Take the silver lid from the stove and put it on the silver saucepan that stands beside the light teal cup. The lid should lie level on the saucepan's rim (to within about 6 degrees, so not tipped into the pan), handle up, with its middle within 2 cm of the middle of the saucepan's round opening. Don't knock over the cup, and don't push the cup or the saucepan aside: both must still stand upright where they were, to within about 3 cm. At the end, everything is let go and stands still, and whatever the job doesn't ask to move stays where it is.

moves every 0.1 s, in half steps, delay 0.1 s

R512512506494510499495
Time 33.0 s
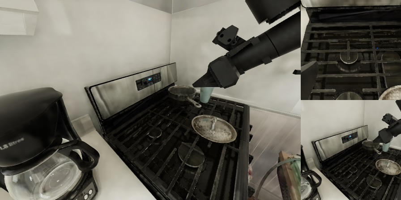C528 R539527327442563552566500575087

R521524512485520497495
R537546520476534495490
R548558524470546494492
R553564527470552494487
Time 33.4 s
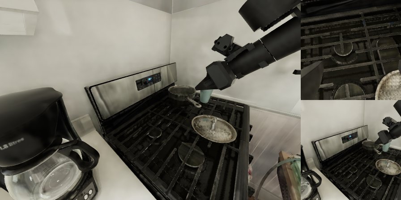C528 R546535330455572553581508558068

R555564527472554494495
R558564528474554494487
R558566528475554491500
R556568528478556493486
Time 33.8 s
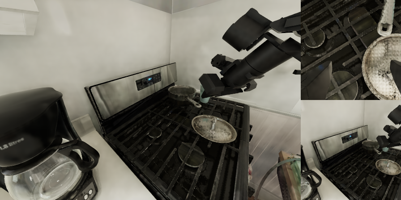C528 R559549336483584551598510517049

R556566528480556492495
R558566528484556491495
R558566528485556489500
R550560523487550489500
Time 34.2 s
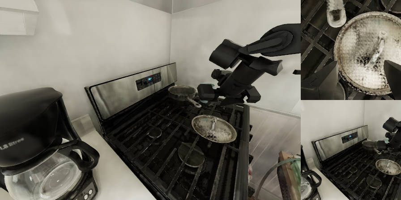C528 R569561340505590544598503482044

R543548519492542492500
R530534514497530495500
R521526512497520495500
R512514506497510497500
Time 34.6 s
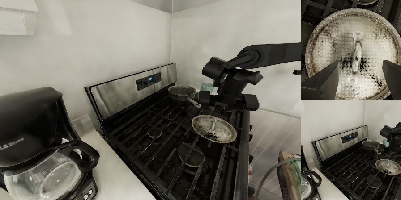C528 R576568343519591537592497460043

R504504501
hold
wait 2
R497516507
R495534515504498499500
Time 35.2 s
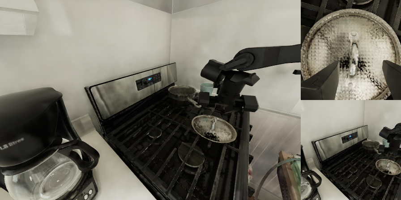C528 R576570344520591537591496459043

R496552519
R498562519502498500500
R501556514
R503542512
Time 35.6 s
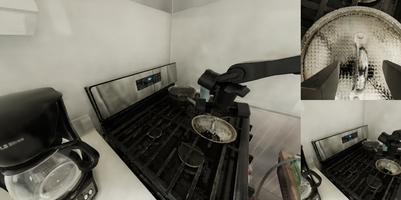C528 R576581347520590538591497460043

R502526508500500500492
R501518504500500500492
R500510500504492499481
R500502500506484499487
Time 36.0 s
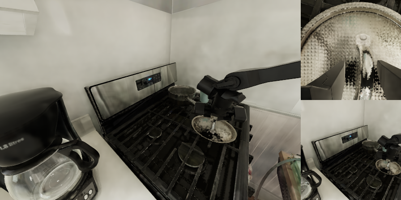C528 R576585348520590539592497461027

R498498502514470497492
R497494505521460493500
R497494505529458493500
R497494503534462494500
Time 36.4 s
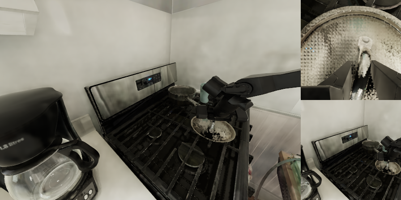C528 R576584349509581558599498487020

R498494502538468497500
R498492502543472499500
R498494502537478500500
R498496502531486501500
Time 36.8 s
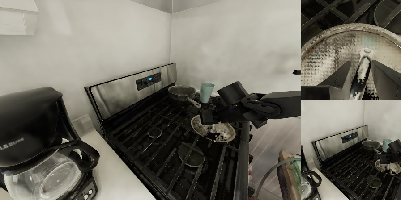C528 R575583350497565576600498505019

R500498502523492501500
R500500500515494501500
R500500500506496501481
R500500498502498500481
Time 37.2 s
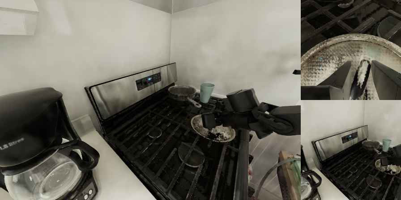C528 R575583350493556583600499509010

R502502498500500498490
R500500500500500500491
R500500500500500500491
hold
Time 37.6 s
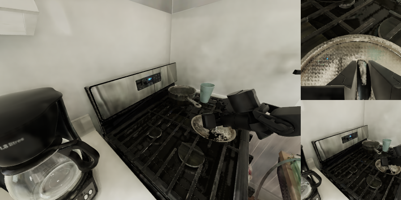C528 R575583350493556583600499509010

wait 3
R511492504
R520486508498498500491
R540472514500494500491
R551460519500492500491
R564444522500492500491
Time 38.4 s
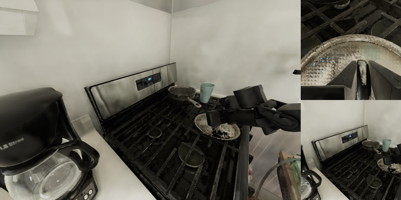C528 R584578353490558581599499513010

R569432525502490502491
R551412519502490502491
R527398510502488500491
R499390506502490500491
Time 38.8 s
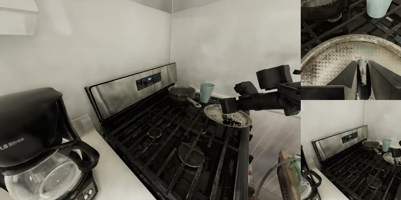C528 R593563356485558580598501518010

R485394507500490500491
R452412523500488502491
R433430538502490502491
R415458550502490500491
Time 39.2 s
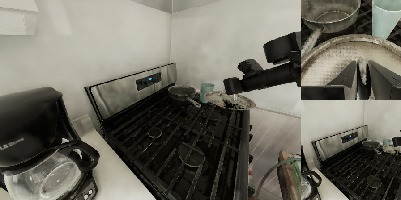C528 R585546361478557579596501527010

R412474555500492500491
R424488546500492500491
R440496536502494502491
R471496519
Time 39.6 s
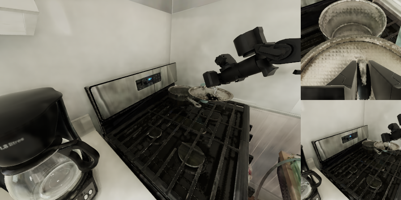C528 R570544370474558577595500532010

R489496507
R500496502
R500496500
R502494500
R500496500
R500496500
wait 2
R493502524
R486506548
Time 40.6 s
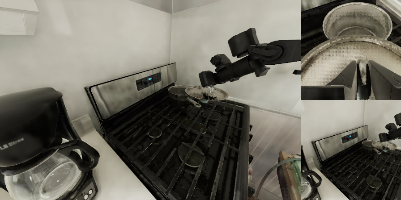C528 R568544372474557578595500532010

R474514584
R467518608
R463520619498498498491
R465522619
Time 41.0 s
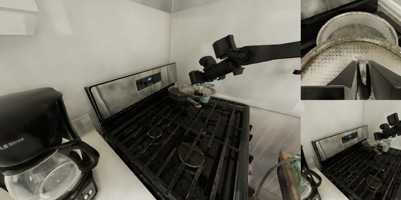C528 R562548392474558578595500531010

R468520604
R471516589
R477514571
R482512557
